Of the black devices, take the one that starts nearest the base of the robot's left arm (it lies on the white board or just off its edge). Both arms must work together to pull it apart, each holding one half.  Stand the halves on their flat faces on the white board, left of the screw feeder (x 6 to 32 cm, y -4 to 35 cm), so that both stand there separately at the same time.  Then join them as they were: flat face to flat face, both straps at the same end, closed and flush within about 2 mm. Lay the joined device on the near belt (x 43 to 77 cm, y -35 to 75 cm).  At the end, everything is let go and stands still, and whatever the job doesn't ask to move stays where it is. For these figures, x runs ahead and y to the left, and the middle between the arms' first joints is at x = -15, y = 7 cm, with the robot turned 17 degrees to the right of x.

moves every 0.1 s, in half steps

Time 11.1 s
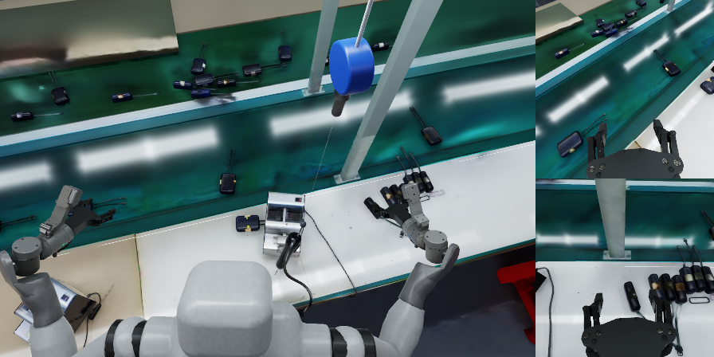C563 R606782372477557579595497531072e587768252 L384755355530558575592503461073e381759242

R495502497501496498500e504496496
R479506492498486495500e516488486
R456518481495474491500e533474474
R430530465494460490500e546458460
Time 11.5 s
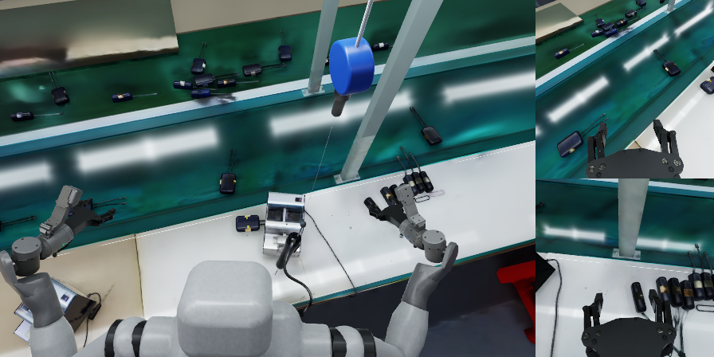C563 R599784370468558575590493544072e591764248 L384755355530558575592503461073e381759242

R409548444490450488500e557442452
R395562419487442491500e563426453
R385576390481436497500e567412459
R382582359473436505500e566398470
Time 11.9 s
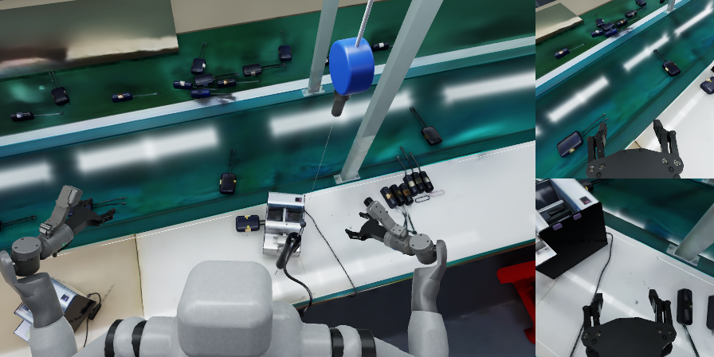C563 R576795352442564550563497578072e604749240 L384755355530558575592503461073e381759242

R387578332467438513500e562390484
R399568312466442519500e555386501
R417552303463452524500e546386516
R434536304458462526500e536394531
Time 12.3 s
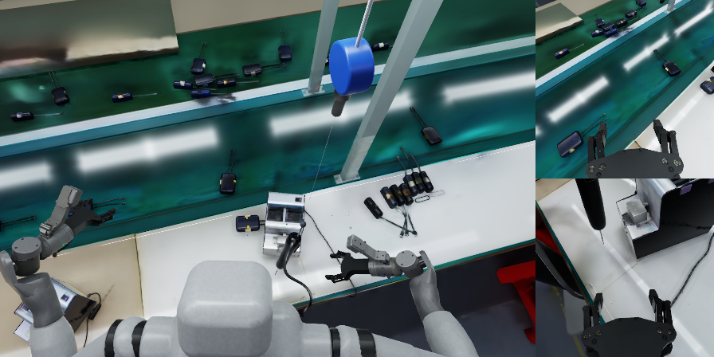C563 R556805316419558509528524593072e614727241 L384755355530558575592503461073e381759242

R452518318459470524500e526406546
R467502341463478524500e517418551
R480494365466486519500e509434554
R490490395471492513500e506448547
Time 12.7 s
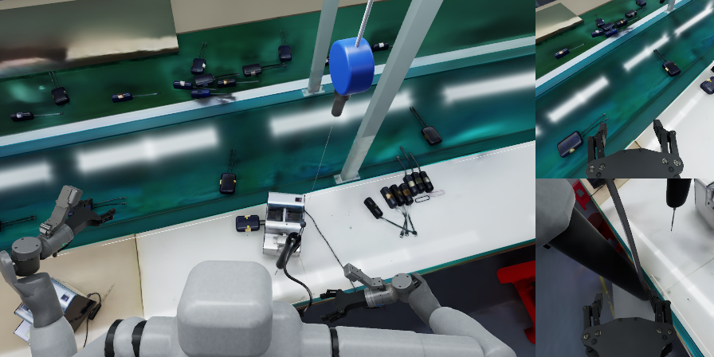C563 R549804286411543485510549587072e618711251 L384755355530558575592503461073e381759242

R496488431482496509500e501466534
R498492459488498505500e499482524
R498500477492498503500e499494511
R498500495
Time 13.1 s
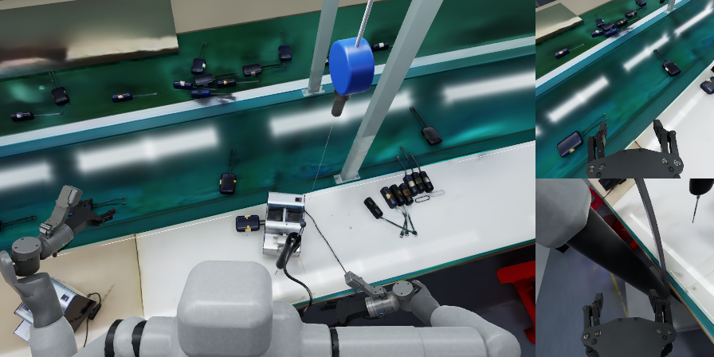C563 R548803279410539481506555583072e618707255 L384755355530558575592503461073e381759242

hold
hold
hold
Re499488515 L504502502e501500503
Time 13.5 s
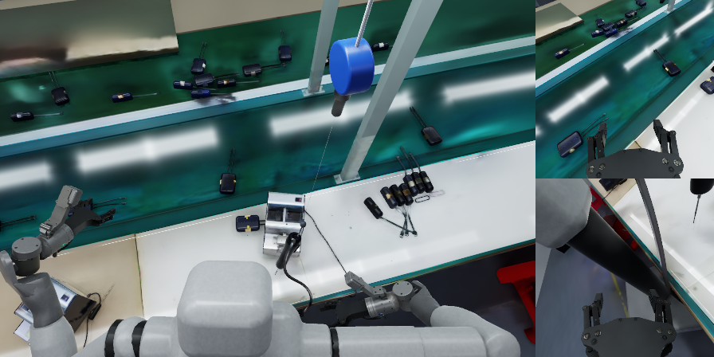C563 R548803279410538481506556583072e618708255 L384755355530558575592503461073e381759242

Re499488515 L510510507499502497500e502504505
L522518513498506495500e503508513
L532528520496510494500e505512521
L545536527496512494500e506516528
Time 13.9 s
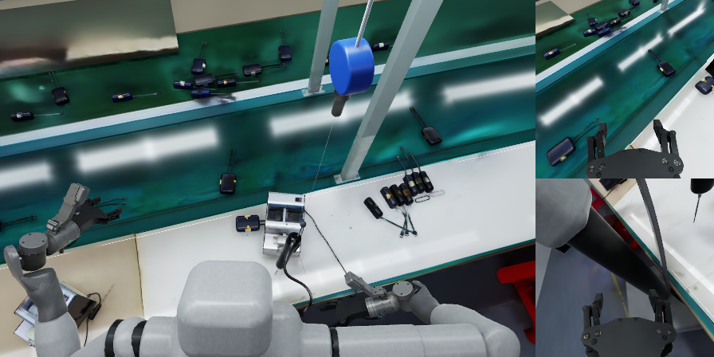C563 R548803279410538481506556583072e618707257 L389760358536559573590500456073e382761245

L560542532495514491500e509518531
L572548535494518490500e510518538
L584550537493522492500e511518546
L598552537493524492500e514518549
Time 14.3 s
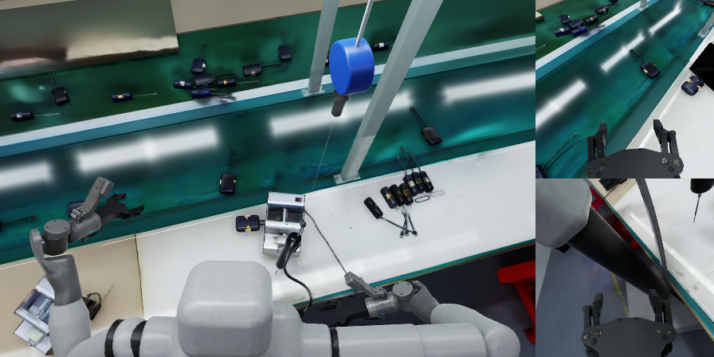C563 R548803279410538481506556583072e618707257 L404770365548559564583492444073e384764253

L611552537495526493500e515518554
L619552534493530496500e517516560
L626550529494532499500e517512564
L632548523495534502500e517508564
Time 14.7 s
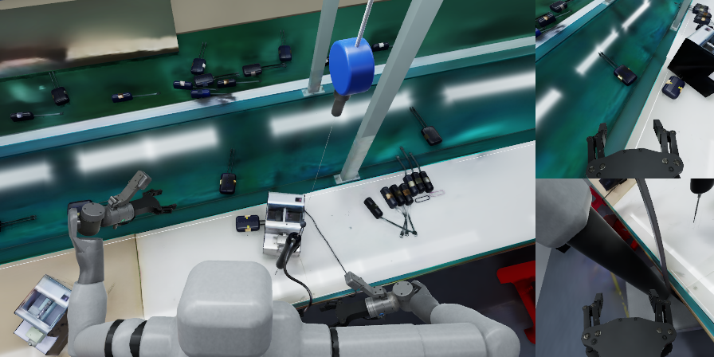C563 R548803279410538481506556583072e618707257 L429781372562561550569488429073e387767265

L631550516494534504500e518504567
L630546508495536506500e517500569
L625546499496536512500e517494569
L617546493497536514500e518490567
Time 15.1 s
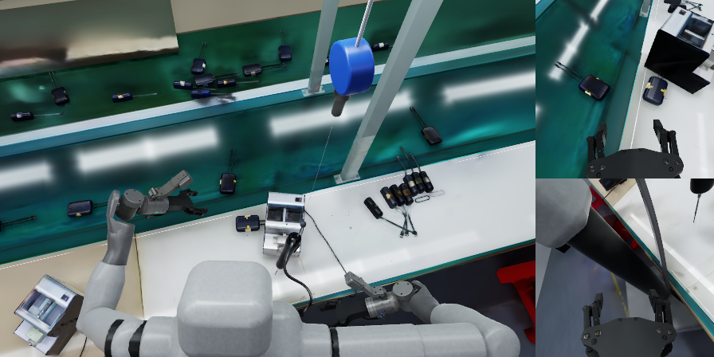C563 R548803279410538481506556583072e618707257 L454791372568567531550489414073e391767278

L605546490498536517500e518488567
L592546485498536517500e519484565
L580546482499534520500e517482560
L563546482500530522500e515480554
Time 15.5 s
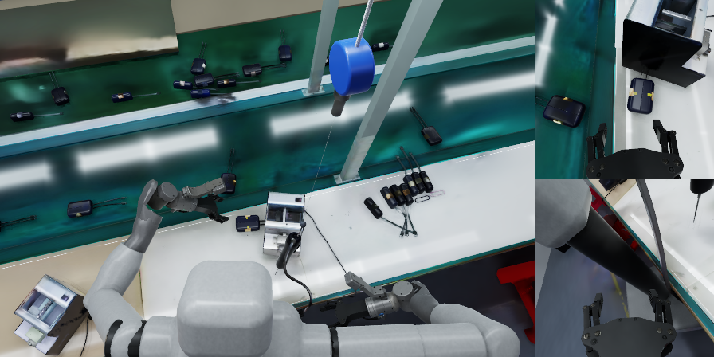C563 R548803279410538481506556583072e618707257 L472801369563576514529494404073e395763291

L551542483503528521500e514478549
L537540485504524520500e511478541
L524536487502520519500e511480537
L515530492503518517500e511482532
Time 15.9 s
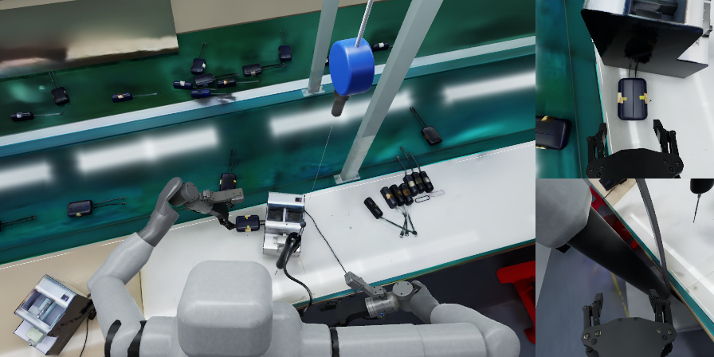C563 R548803279410538481506556583072e618707257 L479809366554584506513498401073e397759299

L510524494502514514500e507484526
L504518496501510512500e506488519
L503510499501506507500e504492511
L503504499e500496504
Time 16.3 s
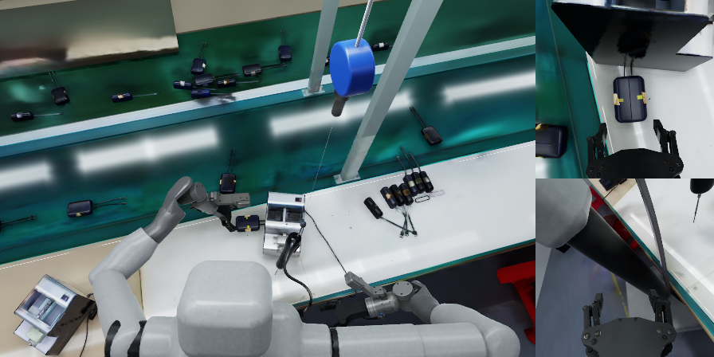C563 R548803279410538481506556583072e618707257 L480812365548588503507500400073e398757302

hold
hold
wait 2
R496500498503506499500 L504508500
R494500499507514499500 L510518498
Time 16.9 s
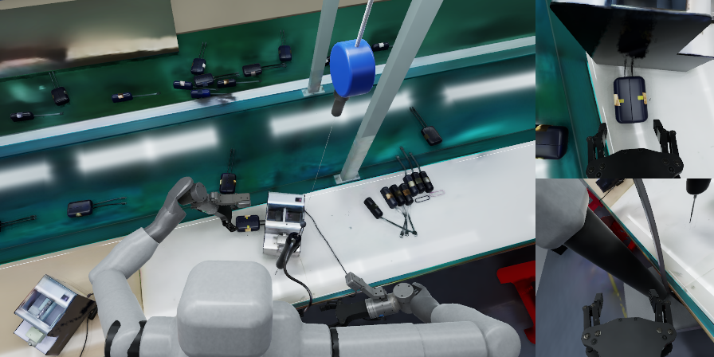C563 R548803279409539486510554584072e618705259 L481813365548588503507500400073e398757303

R491496496507514499500e493466537 L513524495
R491498491505512498500 L512526495e498494504
R489498490504512500500 L513524495e496492507
R488498492504512500500 L507524499
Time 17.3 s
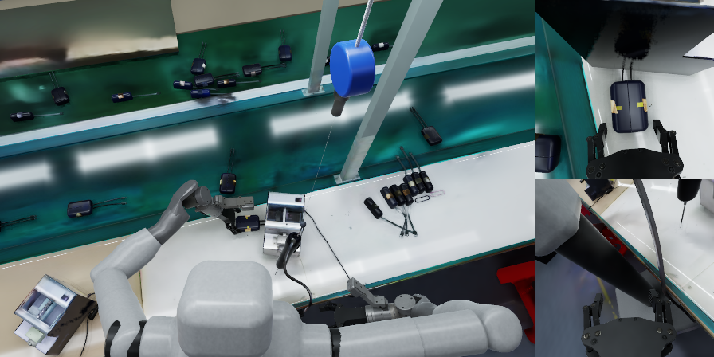C563 R546803279409541497519549585072e617700264 L483817365548588503507500400073e399757303

R487498494504512500500 L512522499
R487498494504512500500 L514524498
R487498494506514501500 L512524499
R485496495507514499500 L510522498
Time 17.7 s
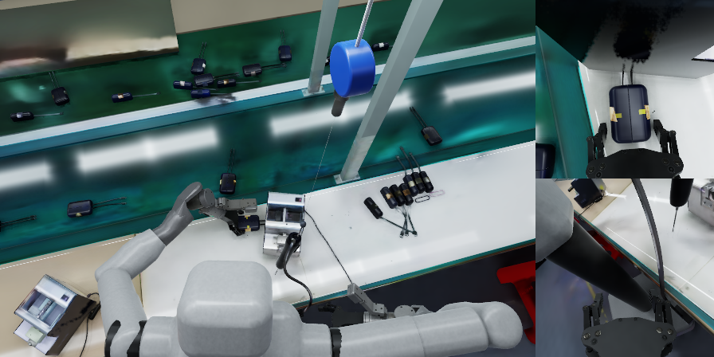C563 R544804279409541509528545585072e617699265 L486822365548587503507500400073e401758304

R483498494505512498500 L505512498500498500473e498496504
R483496494506512501500 L501504498500498500473e493492505
R484498496506514501500 L495500502502500501483
R482498496506514501500 L497500501500500500484
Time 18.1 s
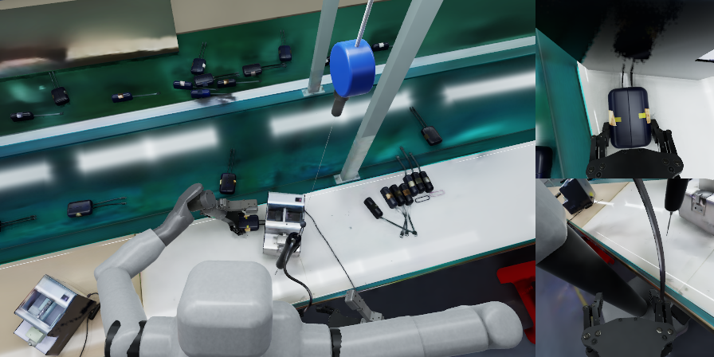C563 R541804279411541520537540584072e617699264 L486823365549587504507500400062e401758304

R479498497506512501500 L492494498500500500484
R479498498506512501500 L486488497502500501484
R479496501508512502500 L479484497502502501490
R480496499506512501500 L479482494504504500490
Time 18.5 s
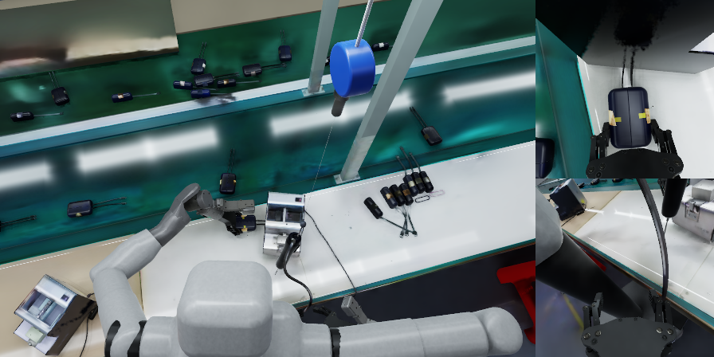C563 R538804279414540530545535582072e617701261 L483821364548588504507501400062e398757303

R483498498504510500500 L484486496
R480498499506508501500 L485486495504504500490
R477498502508510502500 L484486492506504501490e474484494
R476498504506510501500 L479486492508504502490
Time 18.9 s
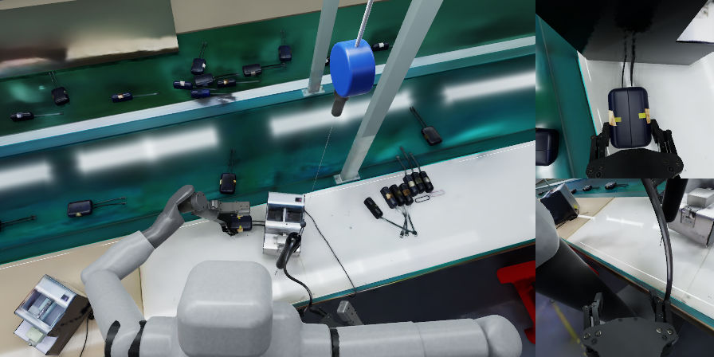C563 R535804279416539538551530581072e618704258 L479818363548588507504505400062e393754301

R477498502506510501500 L478486491510506503490
R476498504507508499500 L480486490511508501490
R474500503507508499500 L478488489511508501490
R474500503506506501500 L478488489511506501490
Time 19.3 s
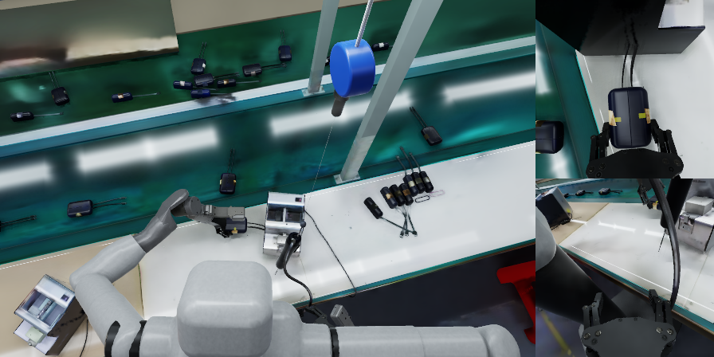C563 R530804280419538545555525579072e618708254 L475816361547588511499512401062e388752298

R476500504504506500500 L478488489511508501490
R477500506504506500500 L481488488511508501490
R475498505506504501500 L478488489513508502490
R475498505506502501500 L479490488513508502490
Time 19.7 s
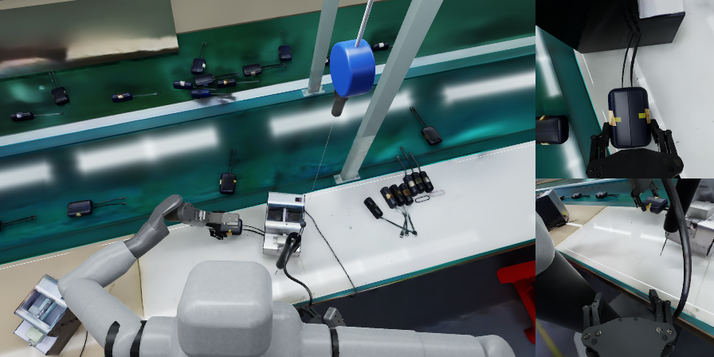C563 R526805281421536549558522578072e618711249 L470814359547587515493520402062e382749293

R477498506504502500500 L479490488513508502490
R476498508505502498500 L479490488513510502490
R476498508507502499500 L479490488513510502490
R475498510 L479490488513510502490
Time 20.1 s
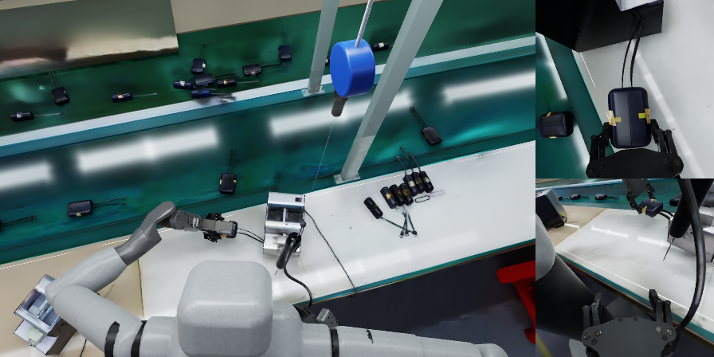C563 R522805282422536551559519578072e617715246 L466812356547586520486529405062e377746289

R477500511504500500500 L480490486513510502490
R475498510 L479490488513510500490
R476498508504500500500 L478492485513510500490
R476498508505498498500 L478492485514510503490
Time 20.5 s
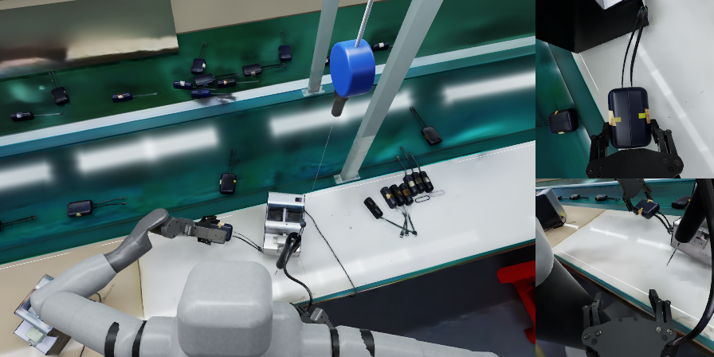C563 R518805283422535552559516579072e617718242 L462810354548584525480538410062e372741283

R477498511504498500500 L478492485514512503490
R477498511504498500500 L480492486513512502490
R477498511504498500500 L478494485513510502490
R475498510504496500500 L481492484513510500490
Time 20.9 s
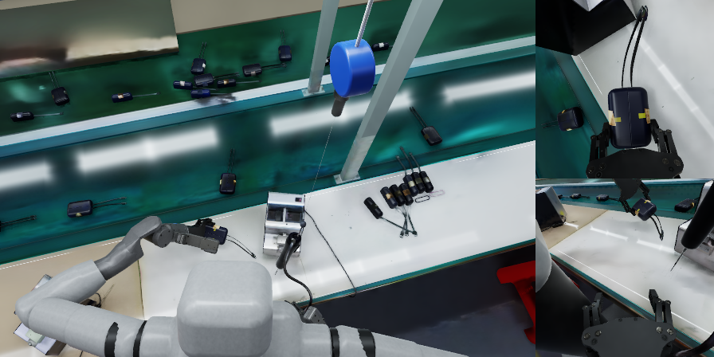C563 R514806285421535551558513580072e616721239 L458809351549582529472546416062e368736278

R475498510504496500500 L479494483513512502490
R477498511504496500500 L479494483514512503490
R477498511 L479492483515512501490
R477498511504496500500 L478494480513512502490
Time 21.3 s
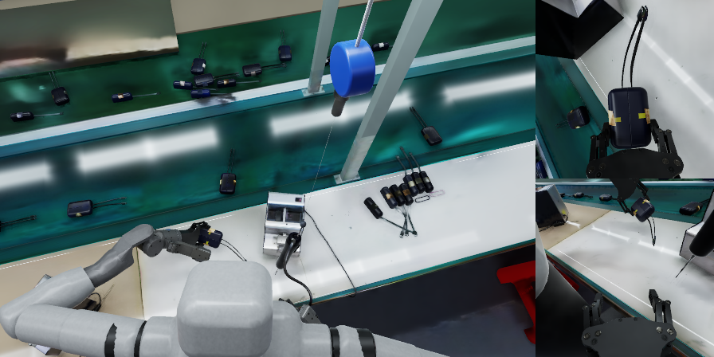C563 R509806286420534550556511582072e614725237 L453807348551579533465555424062e365729273

R477496511505494498500 L478496482513512502490
R477498511504494497500 L482496482513514502490
R477498511503494499500 L480496481513514502490
R476498513503494499500 L480494481513512502490
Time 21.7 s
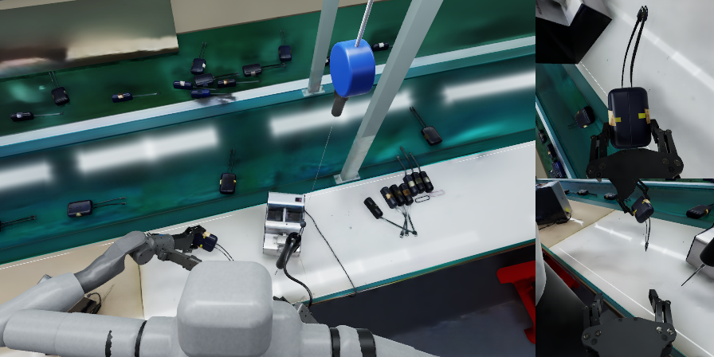C563 R505807288419535547553509584072e613728236 L449806345554576536457562434062e362721268

R476498513504494500500 L478496480513512502490
R476496513504494500500 L480496481513514502490
R479500512503494499500 L478498480513514502490
R479500510503494499500 L480496481513512500490
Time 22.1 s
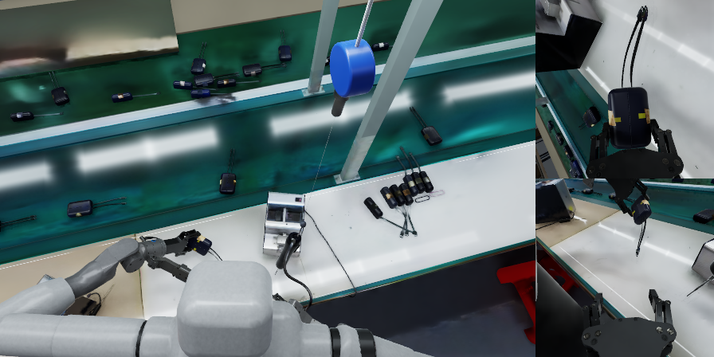C563 R501807290417534544549507587072e612732235 L445805342557573539451568445062e361714265

R478498509503494499500 L480498481513512502490
R478500509501492498500 L480498481513514502490
R477498511503492499500 L480496481511514501490
R476496513503492499500 L476498481511514501490
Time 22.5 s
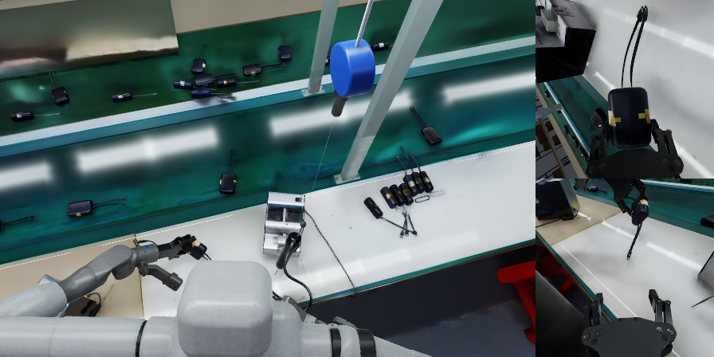C563 R497808292416535540545505589072e610736235 L442803339561569539445572458062e361708263

R478500509501492498500 L478498482513514502490
R486498506 L486500488508506502490
R486496506502496501500 L487500489506506501490
R484498505502494501500 L487498489508510502490
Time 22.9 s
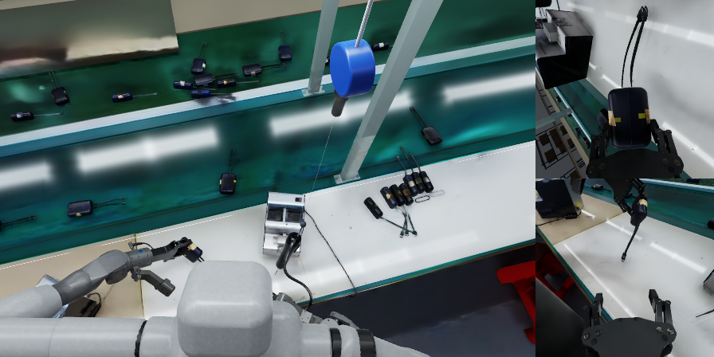C563 R494808293414535537541505591072e609739235 L439803336563567540442575467062e361704261

R486500506500494500500 L485500490506508501490
R487502505501494498500 L487498491506508501490
R487500505 L487498489506508501490
R487500505500496500500 L487498489506508501490
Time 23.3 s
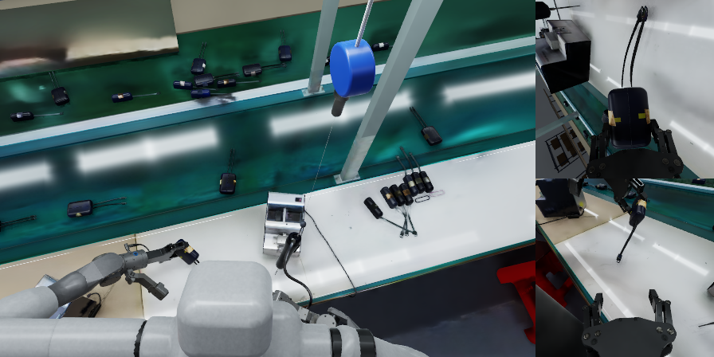C563 R492808294413536535538504592072e608741235 L436802334565565539440576475062e362702261

R489502504500494500500 L489500490506506501490
R491500505 L490500493504506500490
R491500505501496498500 L492500494504506500490
R490500502 L491500496504506500490
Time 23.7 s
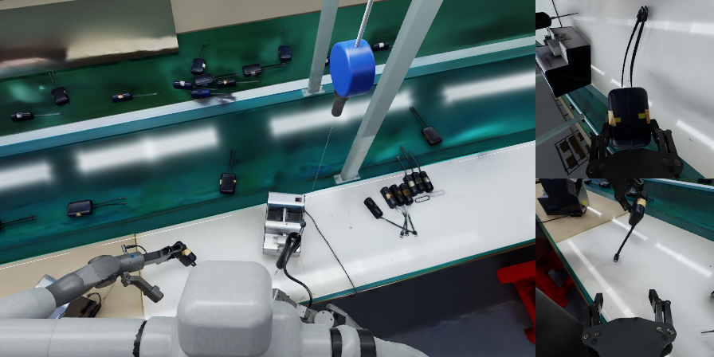C563 R491808295413537532536503593072e607743236 L435802333567563539439577481062e362700260

R489500504 L492500494504504500490
R490500502500496500500 L490500493504504502490
R493500501 L492500494504504502490
R492500503501496498500 L493498496504504500490
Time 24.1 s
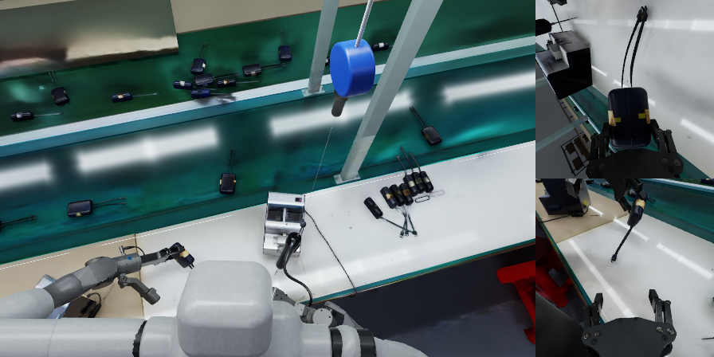C563 R489808296412537531534503594072e606745236 L433802332568562538438577485062e362699260

R490500502 L493498496504504500490
R491498505500496500500 L491500496504506502490
R490500502 L492500494504506502490
R492500503500496500500 L492498494504504500490
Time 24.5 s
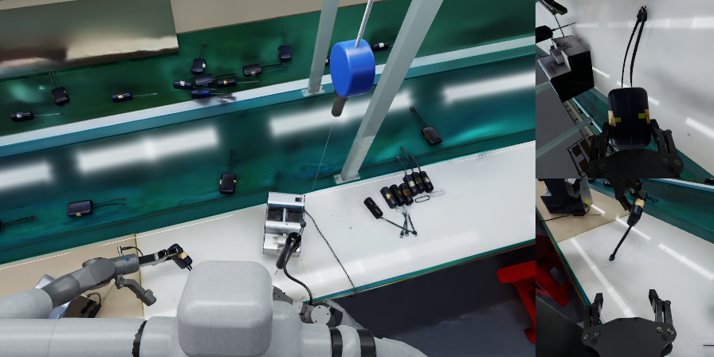C563 R488808296412537529532503595072e605746237 L432802331569561538437577490062e362699260

R493500501 L492498494504504500490
R495500502 L493500496
R496500500
hold
